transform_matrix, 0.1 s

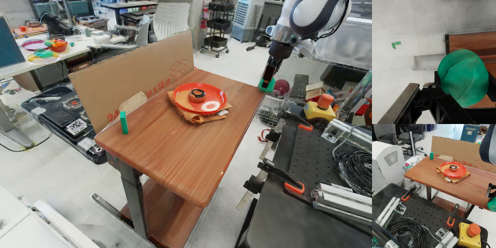R 467 -273 35, 0 0 -100, 0 100 0, 56. Camera 374 491 366, 40 -65 -65, -82 -57 7
matrix: -1.000 -0.003 -0.001 0.467 -0.003 1.000 -0.002 -0.273 0.001 -0.002 -1.000 0.035; gripper: 0.056

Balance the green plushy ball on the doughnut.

matrix: -1.000 -0.002 -0.002 0.467 -0.002 1.000 -0.001 -0.272 0.002 -0.001 -1.000 0.075; gripper: 0.016
